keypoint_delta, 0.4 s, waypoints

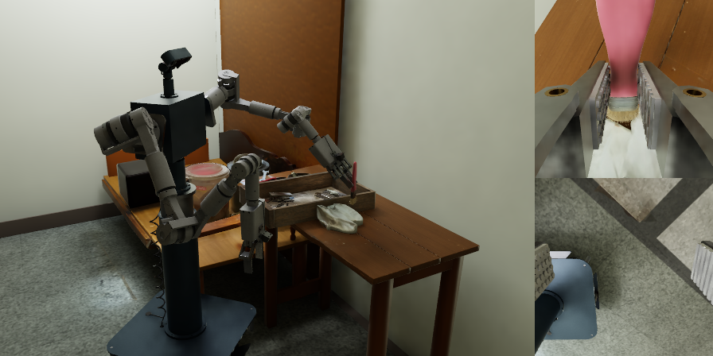R -40 749 1290, 1 100 -1, -34 0 -94, 81. L 313 647 1723, 62 72 -31, -62 21 -75, 17. Camera 846, 0 34 94, 100 0 0

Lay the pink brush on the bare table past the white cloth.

R500500500500500500500500500 L548504435543434473533398437
